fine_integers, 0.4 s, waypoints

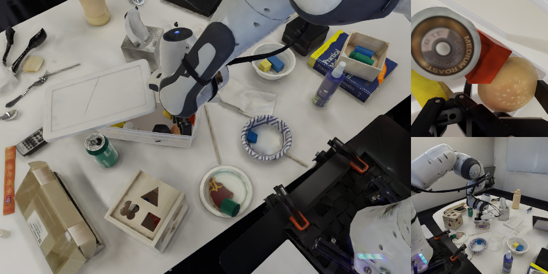R 563 125 14, -13 15 -98, -94 29 17, 75. Camera 171 345 830, 35 -29 -89, -64 -77 0
56327,12513,1395,18368,-25151,-3120,7526

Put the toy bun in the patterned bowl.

57463,13149,1300,18254,-25508,-3052,7517
